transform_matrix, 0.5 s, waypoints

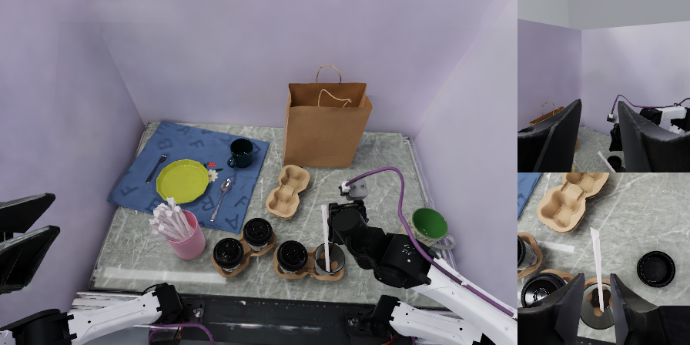R 207 -145 249, 83 15 -53, 18 -98 1, 29. L 4 287 647, 41 -70 58, -86 -50 0, 41. Camera -120 39 935, 56 3 -83, 5 -100 0
right matrix: 0.525 0.182 0.832 0.207 0.105 -0.983 0.149 -0.145 0.845 0.009 -0.535 0.249; gripper: 0.029
left matrix: -0.290 -0.865 0.410 0.004 0.504 -0.502 -0.702 0.287 0.813 0.003 0.582 0.647; gripper: 0.041

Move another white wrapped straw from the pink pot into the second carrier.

right matrix: 0.520 0.186 0.834 0.201 0.103 -0.983 0.155 -0.130 0.848 0.006 -0.530 0.282; gripper: 0.030
left matrix: -0.295 -0.861 0.415 0.003 0.498 -0.509 -0.702 0.287 0.815 0.000 0.579 0.647; gripper: 0.040
